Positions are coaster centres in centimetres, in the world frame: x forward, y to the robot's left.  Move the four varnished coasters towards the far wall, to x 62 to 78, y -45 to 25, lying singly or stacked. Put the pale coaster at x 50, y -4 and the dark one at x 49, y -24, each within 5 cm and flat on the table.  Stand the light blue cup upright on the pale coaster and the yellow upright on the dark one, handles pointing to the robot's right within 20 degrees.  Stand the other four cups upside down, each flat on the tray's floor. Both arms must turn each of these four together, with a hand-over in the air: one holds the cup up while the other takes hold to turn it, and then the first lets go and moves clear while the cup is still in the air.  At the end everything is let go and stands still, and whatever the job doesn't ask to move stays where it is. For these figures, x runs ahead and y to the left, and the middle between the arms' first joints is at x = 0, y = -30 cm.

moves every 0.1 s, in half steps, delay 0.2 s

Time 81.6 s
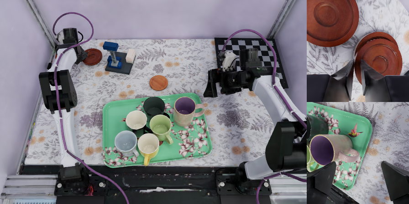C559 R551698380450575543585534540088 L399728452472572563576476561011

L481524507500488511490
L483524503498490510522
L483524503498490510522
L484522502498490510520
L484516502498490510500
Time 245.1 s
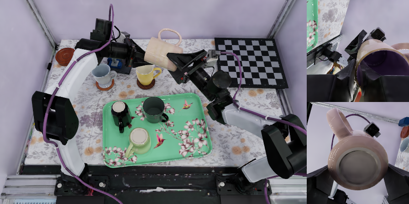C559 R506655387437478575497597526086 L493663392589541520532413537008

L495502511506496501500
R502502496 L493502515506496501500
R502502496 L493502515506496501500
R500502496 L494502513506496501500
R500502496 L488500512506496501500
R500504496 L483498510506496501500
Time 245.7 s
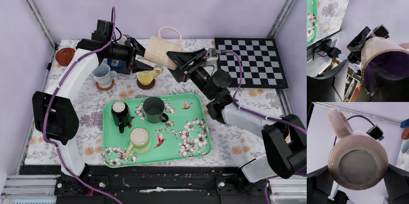C559 R506653387438477575497596527086 L494663389590541515532414540035

R500504496 L462488503
R500506496 L443480496
R498510495 L420470493504496500500
R500512496 L409458488507496499500
R499512497 L431460487507498499500
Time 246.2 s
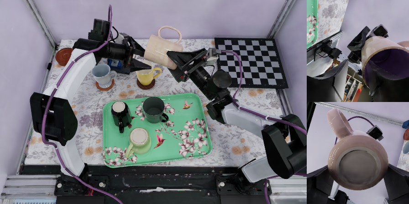C559 R506652387438475574496596528086 L490662389590540518532413538035

R503520493492500490490 L445454486516498494500
R507526485488500484490 L453448488524496491500
R511540474483502470490 L457444494535492485500
R515552467477502459490 L460446502545486483500
R516570463473502448490 L469446510551484479500
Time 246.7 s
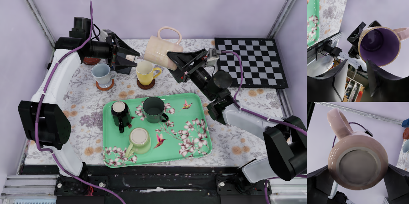C559 R506652386437477574497596527086 L478655387590537523528410533035

R517588462467504441490 L474444519554484478500
R516602463463504435490 L473438527554482476500
R518606464460504432490 L469436530557480475500
R519596462462502433490 L470434528557480475500
R521582459466502434490 L469430525559480476500
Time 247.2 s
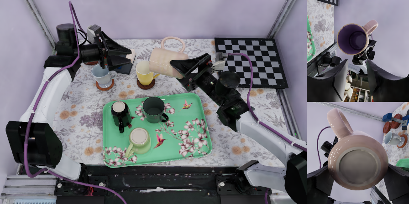C559 R511658378437500578521596517086 L473648385591518538516402509035

R523572453470502436490 L469424525559478476500
R527568449470502436490 L465424524560476474500
R530568448470502436490 L465428524557474475500
R534570448467502437490 L463430523554474476500
R539570447468504435490 L466436522545476478500
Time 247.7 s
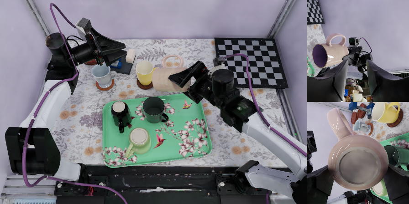C559 R514669371444533576552585501086 L470640386588493546503402480035

R542572446468504435490 L470448524535478481500
R542574446466504434490 L473466525523480484500
R543582447465504432490 L478484530510484487500
R548584447463506431490 L479496532502484490500
R553584445464506429490 L480502535498486490500
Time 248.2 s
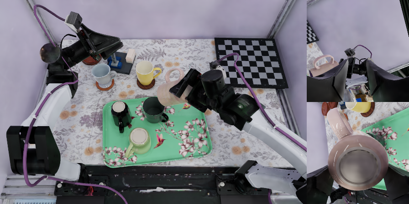C559 R517676363459557571575566490085 L468630385585474546497410456035

R558580443464506429490 L481504538495486491500
R561576442466508430490 L481506538493486490500
R565574439467508428490 L482508536493486492500
R569572439467510428490 L488508527494490493500
R571580444469510431490 L493504515497494497500
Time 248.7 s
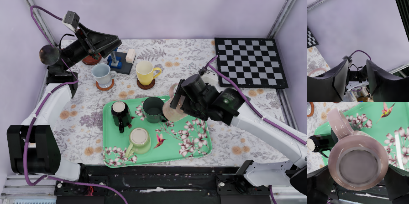C559 R519686355480576561591538482085 L466629386582471549496411454035

R572584451473510438490 L498500505
R571570459477510448490
R568566467481508454490
R567568469483506460490
R569572469483504460490
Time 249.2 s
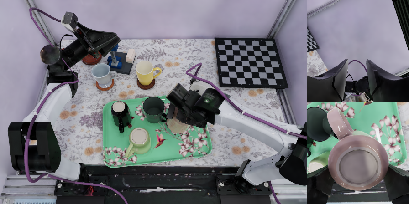C559 R520695350497585553596518478085 L465630390580470553495410456035

R563570471484504462490
R555560474487502466490
R552548477489502466490
R552546477489502466490 L502500496
R554546478489502466490
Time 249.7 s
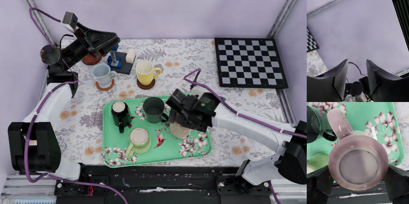C559 R522702349501586551596514476085 L465630390580470553495410456035

R556552477489502466490
R559554476487502466490
R559546476487502466490
R557538475487502466490
R556534477489502466490
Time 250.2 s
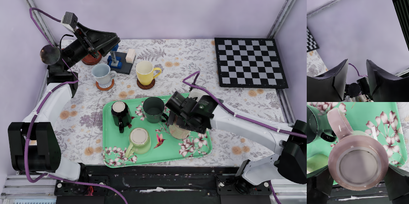C559 R522705349501586551596514476085 L465630390580470553495410456035

R557534475487502466490
R560534474487502466490
R560534474487502466490
R558532473486502467490
R554524472487502470490
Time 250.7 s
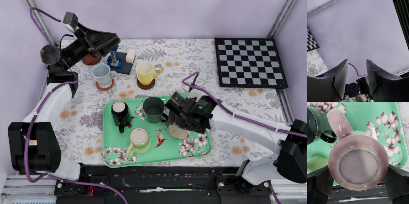C559 R522706349502586552596513476085 L465630389580470552496410456035

R547514473488502477490
R539508476490500483490
R531504481491500485490
R524502485493500490490
R516500488494500493490
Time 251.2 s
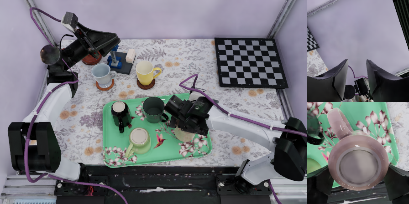C559 R526710348510587549597503475085 L465630389580470552496410456035

R510498493
R503498497
hold
R497496501
R497496503
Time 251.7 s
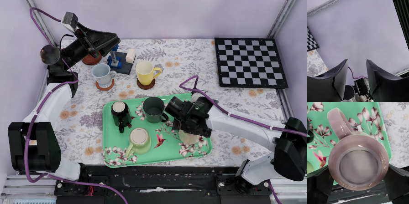C559 R529710346514587546597497475085 L465630389580470552496410456035

R495496502
R496496500
R496496500
R495496502
R497496503
R496498500
R495504498504500502490
R494510495
R495524491507502499490
R496536489509504495490
R501542492509504495490
R503540499506506496490
R504534506506506496490
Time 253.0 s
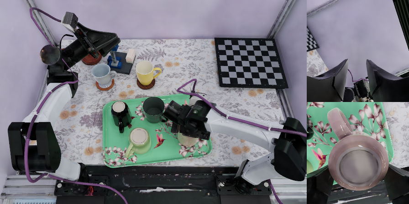C559 R528712344514587547597498476085 L465630389580470552496410456035

R503528508506504496490
R505524509504504495490
R506522505504504495490
R509520504502504495490
R509520504502504495490
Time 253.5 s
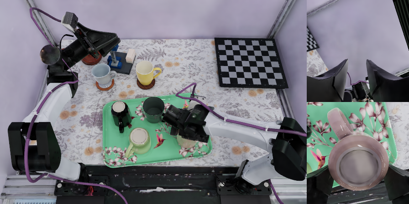C559 R527715343514586549597499475085 L465630389580470552496410456035

R509518504503502493514
R507516503502502495500
R507514503
R509514495498502495500
R507512490494500495500
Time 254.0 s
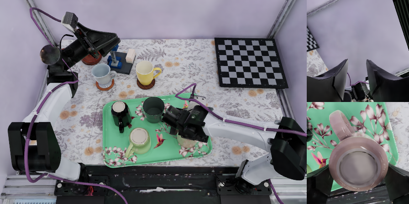C559 R527716345515584552597499474087 L465630389580470552496410456035

R505510489493498497500
R505496489493498497500
R505482489494498499500
R502454490494498499500
R504428491494498499500
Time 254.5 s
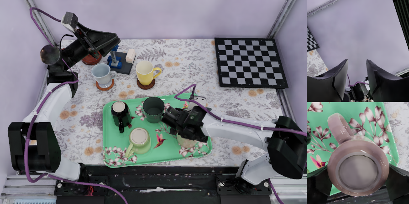C559 R528717345516584552596498473087 L465630389580470552496410456035

R501404492
R502394490
R502408490
R505424489
R508452486
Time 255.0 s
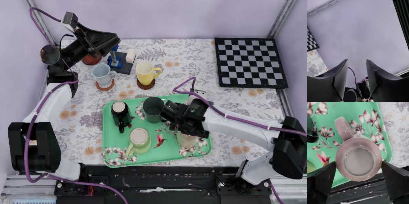C559 R527706346517584552596497473088 L465630389580470552496410456035

R508468486
R503476488
R500476491498498505500
R496476494499498506500
R494476493499498508500
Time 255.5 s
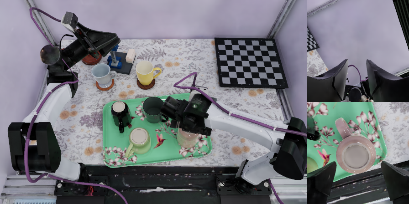C559 R528701345519584551596495473088 L465630389580470552496410456035

R494478495499498506500
R496486494498498505500
R498496495
R500504496
R499504497
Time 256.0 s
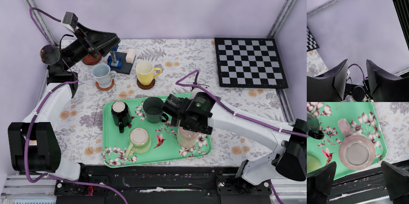C559 R528698345516584551596498473088 L465630389580470552496410456035

hold
hold
hold
hold
R488502508500496500488 L511498505500500500540
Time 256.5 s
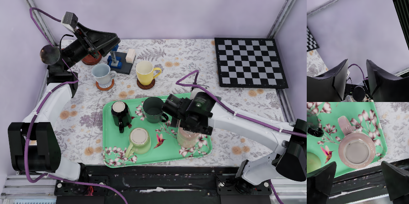C559 R528698344516585550597498474088 L465630389580470552496410456035

R476502515502492501488 L521496507500500500540
R449502530502482501480 L532492512500500500540
R426502543502474501488 L537490515498500499517
R423504544504474502492 L534490517496500498512
R417504548503470503488 L524490520
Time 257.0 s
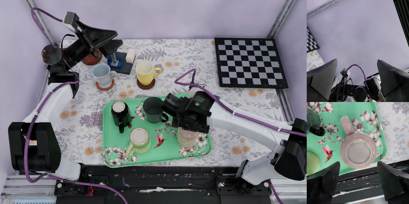C559 R525698345514585550598496479070 L467630389580470552496411455081

R416502550505468504489 L516496523
R405500556505466504492 L514498522
R421502548505472504500 L513500521
R421504548505472504489 L512502518
R421504550504470506489 L509504519
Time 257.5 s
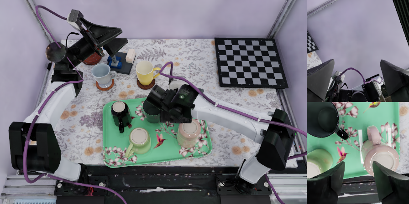C559 R511698353505585553600496497055 L470628389580469552496411454088

R408500559504468506492 L509504519
R422504551504474506500 L510504517
R421508550504472506488 L510504517
R424510547505470504488 L509506515
R417508553504468506492 L504506511
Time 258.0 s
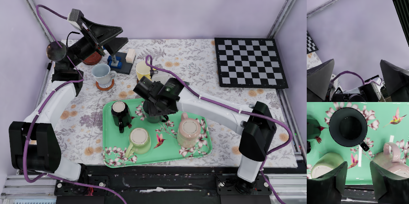C559 R498698360495585553599497514043 L471628390580469552496411454088

R429508547504474506500 L500502504
R441516539504476506500
R450518533504478506500 L499496497
R453518532504480506500 L499496497
R456518531503482508500
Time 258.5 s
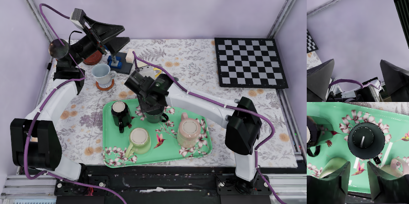C559 R488700365486585551595497531034 L472629392580471553496410457088

R458516530505486509500
R466510527505490509500
R470512524505492509500
R473518521503492508500
R476522520503492508500
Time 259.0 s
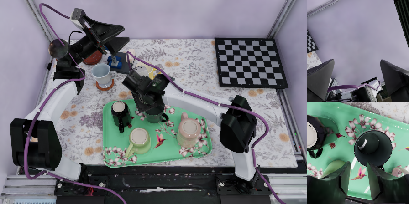C559 R484703367481584550592497540034 L472629392580471553496410457088

R480528520504492506500
R484530517502494505500
R488528512
R490522513
R490520513
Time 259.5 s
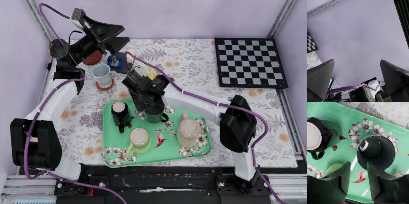C559 R482703369477583550590498544034 L472629392580471553496410457088

R492522512
R492522512
R493520510
R495514506
R497506503
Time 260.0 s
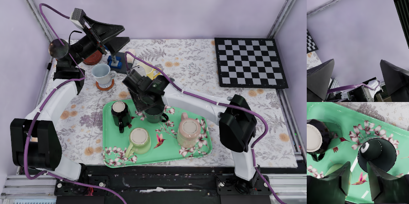C559 R481705370476583550589499545034 L472629392580471553496410457088

hold
hold
hold
hold
hold
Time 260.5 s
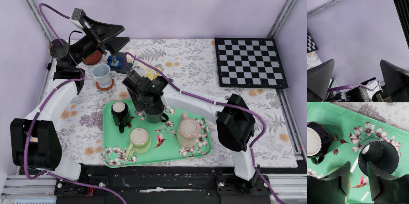C559 R481706370475583550590500545034 L472629392580470553495410456088

R500512500
R501526503
R499540502
R498544504
R495542506
R492536507
R492528507
R492518507
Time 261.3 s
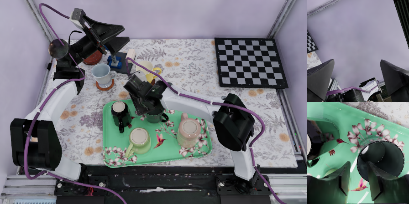C559 R482713370476583550590499545034 L472629392580470553495410456088

R493516506
R494518504
R497522503
R497526501
R497520501
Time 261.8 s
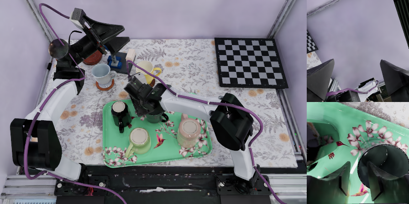C559 R481717371475583550590500544034 L472629392580470553495410456088

R497512501
R497504503
R497504503
R497504501
hold
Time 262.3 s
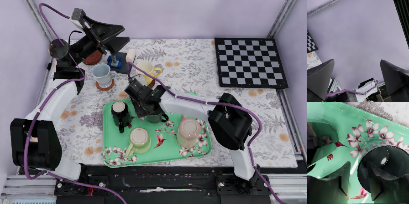C559 R481719371475583550590500544034 L472629392580470552495410456088

R500502500498500499466
R500498500500500500466
R500498500500500500478
R500498500500502500493
R500498500500502500493
